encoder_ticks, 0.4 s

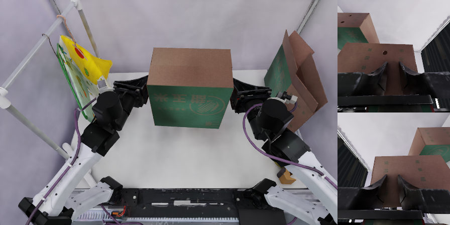R joints 38 50 59 -11 30 92, 290 -152 423, 99 13 -4, -4 1 -100, 31. L joints -31 54 60 -9 -16 -90, 308 137 420, 96 -26 -5, 5 -1 100, 31. Camera -147 24 953, 53 5 -85, 3 -100 -5
2476,2621,2724,1918,2394,3093,31,1699,2662,2736,1947,1866,1020,31

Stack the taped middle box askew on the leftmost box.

2354,2818,3066,1791,2143,3073,31,1710,2837,3065,1804,1889,1023,30
